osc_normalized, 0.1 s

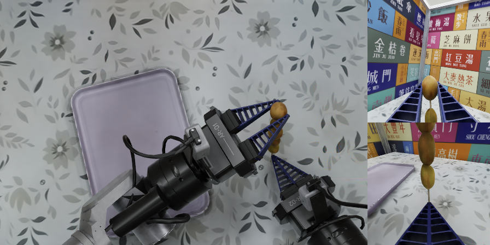R 347 -151 52, 85 49 -20, 50 -87 0, 2. L 384 -129 258, 45 -80 39, -89 -44 14, 26. Camera 134 28 1151, 26 -1 -97, -3 -100 0

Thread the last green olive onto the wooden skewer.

[0.000, 0.000, 0.000, 0.000, 0.000, 0.000, 1.00, -0.001, 0.001, 0.011, -0.008, -0.006, -0.001, 0.60]
